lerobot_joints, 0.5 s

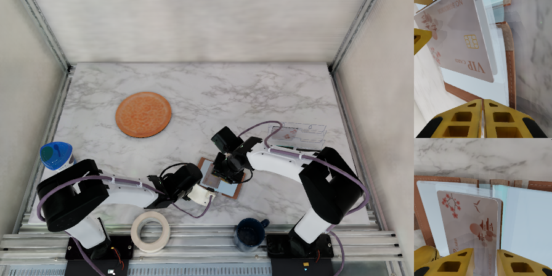R joints 44 94 52 -33 -9 66, 224 -63 31, 10 30 -95, -38 -87 -31, 17. L joints -59 93 34 9 -19 72, 224 16 18, 57 -37 -74, -60 43 -68, 0. Camera -164 -6 944, 51 -2 -86, -1 -100 1
{"right_j1.pos": 43.8, "right_j2.pos": 93.5, "right_j3.pos": 52.5, "right_j4.pos": -32.5, "right_j5.pos": -9.0, "right_j6.pos": 66.2, "right_grip.pos": 19, "left_j1.pos": -59.2, "left_j2.pos": 92.6, "left_j3.pos": 33.9, "left_j4.pos": 8.8, "left_j5.pos": -18.8, "left_j6.pos": 71.7, "left_grip.pos": 0}

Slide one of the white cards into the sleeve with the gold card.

{"right_j1.pos": 43.8, "right_j2.pos": 93.5, "right_j3.pos": 52.5, "right_j4.pos": -32.5, "right_j5.pos": -9.0, "right_j6.pos": 66.2, "right_grip.pos": 19, "left_j1.pos": -59.0, "left_j2.pos": 95.2, "left_j3.pos": 34.6, "left_j4.pos": 7.8, "left_j5.pos": -18.7, "left_j6.pos": 71.7, "left_grip.pos": 0}
